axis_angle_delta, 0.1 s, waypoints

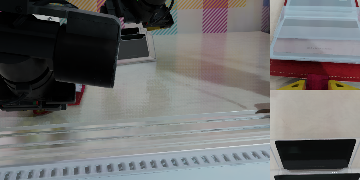R 408 -49 72, 80 22 -56, 28 -96 1, 91. L 107 118 16, 80 -2 -60, -4 -100 -2, 20. Camera -390 60 180, 94 -14 -30, -15 -99 -1

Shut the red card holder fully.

right position: -0.4 0.0 2.4; rotation: 0.27 0.59 0.76 0.8; gripper: 9.2
left position: -0.1 0.0 0.0; rotation: -0.71 -0.34 -0.62 0.5; gripper: 1.4
